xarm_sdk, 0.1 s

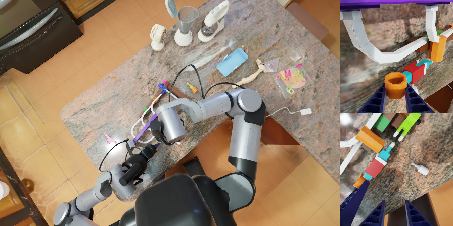R 234 -88 115, -11 9 -99, -41 -91 -4, 27. L 238 -20 45, 27 -58 -77, 33 -70 63, 26. Camera 223 -84 960, 15 -7 -99, -43 -90 0
right.set_servo_cartesian([234.0, -87.5, 114.7, -177.9, 7.6, -24.0])
right.set_gripper_position(221)
left.set_servo_cartesian([238.1, -19.6, 44.8, 140.6, 0.2, 25.0])
left.set_gripper_position(213)

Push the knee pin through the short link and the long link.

right.set_servo_cartesian([228.1, -94.6, 109.5, -178.5, 7.1, -15.0])
right.set_gripper_position(218)
left.set_servo_cartesian([238.1, -19.6, 44.8, 140.7, 0.2, 25.0])
left.set_gripper_position(0)
